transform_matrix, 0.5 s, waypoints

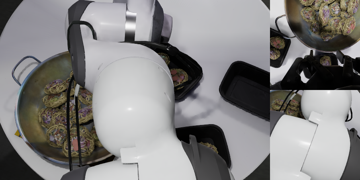R 621 -292 167, -2 9 -100, 100 5 -1, 71. Camera 141 -13 1105, 40 -25 -88, -53 -85 0
matrix: -0.052 0.999 -0.015 0.621 0.995 0.054 0.087 -0.292 0.088 -0.011 -0.996 0.167; gripper: 0.071

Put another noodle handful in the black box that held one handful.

matrix: -0.005 1.000 -0.016 0.633 0.996 0.006 0.088 -0.290 0.088 -0.016 -0.996 0.170; gripper: 0.072
